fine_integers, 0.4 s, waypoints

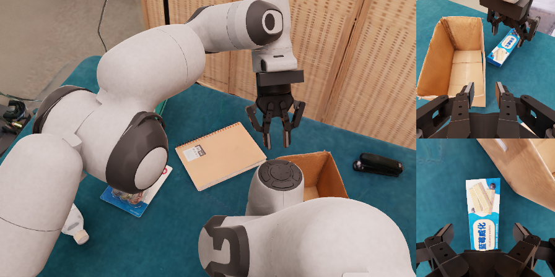R 382 -65 89, 0 0 -100, -8 -100 0, 85. L 604 -11 204, -57 -36 -74, -53 85 0, 32. Camera -1 -119 1001, 55 25 -80, 42 -91 0
38183,-6531,8868,-31364,1200,34,8493,60434,-1123,20411,6618,-23265,2619,3192

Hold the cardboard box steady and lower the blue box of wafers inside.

38316,-6297,8345,-31432,1043,47,8492,60434,-1122,20411,6618,-23265,2619,3172
